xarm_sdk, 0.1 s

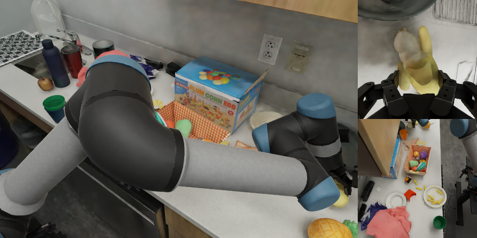R 657 -546 65, 6 -46 -88, -1 -89 46, 62. Camera 105 -404 672, 60 43 -68, 58 -82 0
arm.set_servo_cartesian([656.9, -545.6, 65.3, 152.2, -3.1, 1.1])
arm.set_gripper_position(617)

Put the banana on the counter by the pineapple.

arm.set_servo_cartesian([655.3, -544.3, 57.1, 152.2, -2.7, 1.1])
arm.set_gripper_position(848)
